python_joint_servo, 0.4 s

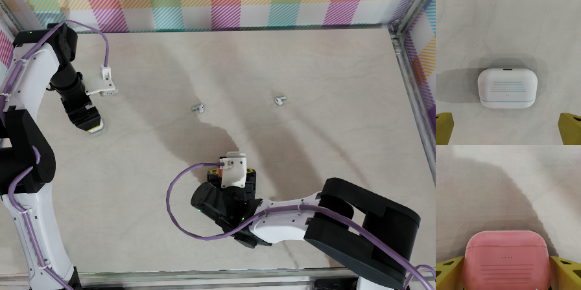R joints 61 110 45 11 46 46, 290 -35 13, 82 0 -57, 0 -100 0, 60. L joints 3 134 119 -76 0 66, 452 328 61, -1 0 -100, -89 -46 1, 80. Camera -6 2 812, 42 -1 -91, -3 -100 -1
right.servo_j([1.060, 1.929, 0.779, 0.197, 0.798, 0.800])
right.gripper.move(0.060)
left.servo_j([0.046, 2.335, 2.077, -1.319, -0.005, 1.145])
left.gripper.move(0.080)

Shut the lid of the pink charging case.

right.servo_j([1.064, 1.920, 0.785, 0.175, 0.804, 0.804])
right.gripper.move(0.075)
left.servo_j([0.046, 2.336, 2.077, -1.319, -0.005, 1.145])
